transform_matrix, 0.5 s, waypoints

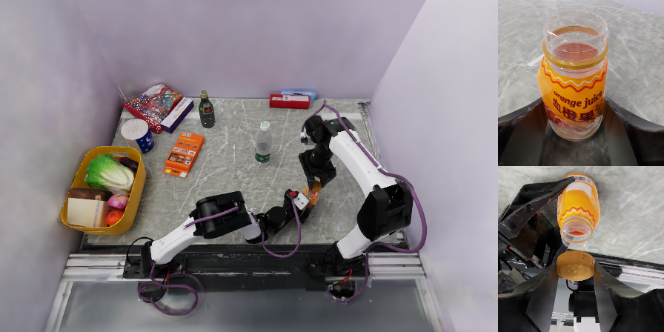R 230 -227 160, 1 2 -100, 24 -97 -2, 39. L 228 -221 34, 63 -78 -2, -78 -63 -1, 59. Camera -195 21 960, 53 -3 -85, -1 -100 2
right matrix: 0.971 0.237 0.011 0.230 0.237 -0.971 0.020 -0.227 0.015 -0.017 -1.000 0.160; gripper: 0.039
left matrix: 0.003 -0.777 0.629 0.228 -0.018 -0.629 -0.777 -0.221 1.000 -0.009 -0.016 0.034; gripper: 0.059

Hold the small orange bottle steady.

right matrix: 0.968 0.250 0.023 0.234 0.249 -0.968 0.026 -0.225 0.029 -0.019 -0.999 0.150; gripper: 0.036
left gripper: 0.045
